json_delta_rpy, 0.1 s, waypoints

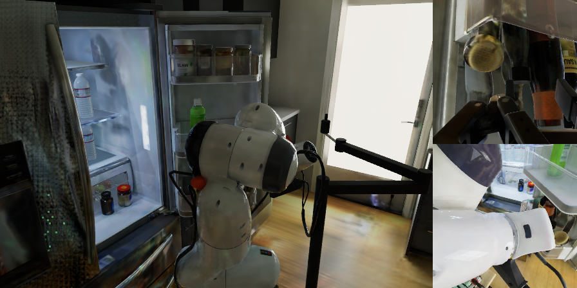R 267 -443 240, 79 -19 -58, 24 97 2, 43. Camera -406 456 789, 65 -68 -34, -72 -69 0

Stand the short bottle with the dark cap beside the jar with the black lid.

{"arm": {"position": {"x": 25.9, "y": -14.2, "z": -3.5}, "rotation": {"roll": -1.4, "pitch": -1.3, "yaw": 1.5}, "grip": 0.46}}
